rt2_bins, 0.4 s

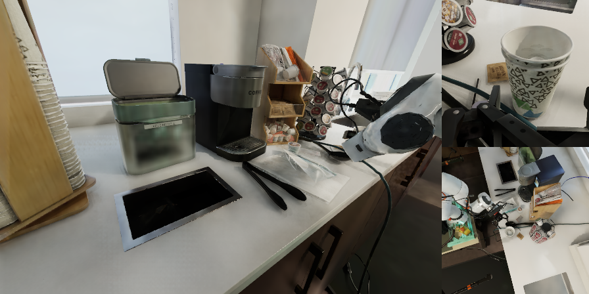R 413 -273 102, 34 -87 -35, -93 -36 -1, 88. Camera 246 488 321, 73 -54 -42, -58 -82 4

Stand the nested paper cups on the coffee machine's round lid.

0 136 105 118 128 128 128 0
